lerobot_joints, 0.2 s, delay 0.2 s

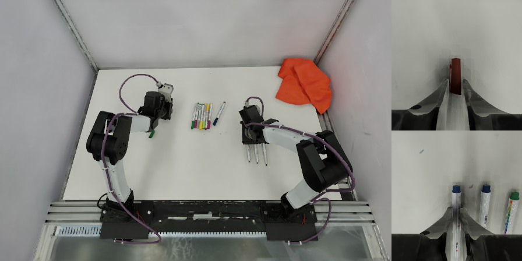R joints 25 92 48 -19 12 22, 304 -183 21, 48 1 -88, 1 -100 0, 9. L joints -14 112 56 22 5 4, 469 171 25, 78 -30 -56, -35 -94 1, 13. Camera -165 10 949, 49 3 -87, 1 -100 -3
{"right_j1.pos": 25.0, "right_j2.pos": 92.3, "right_j3.pos": 47.9, "right_j4.pos": -19.2, "right_j5.pos": 12.1, "right_j6.pos": 22.3, "right_grip.pos": 11, "left_j1.pos": -14.1, "left_j2.pos": 112.4, "left_j3.pos": 55.9, "left_j4.pos": 22.3, "left_j5.pos": 4.7, "left_j6.pos": 3.6, "left_grip.pos": 15}

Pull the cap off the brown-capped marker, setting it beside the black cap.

{"right_j1.pos": 25.0, "right_j2.pos": 92.2, "right_j3.pos": 47.9, "right_j4.pos": -19.3, "right_j5.pos": 12.1, "right_j6.pos": 22.3, "right_grip.pos": 25, "left_j1.pos": -14.1, "left_j2.pos": 112.5, "left_j3.pos": 55.9, "left_j4.pos": 22.3, "left_j5.pos": 4.7, "left_j6.pos": 3.6, "left_grip.pos": 33}
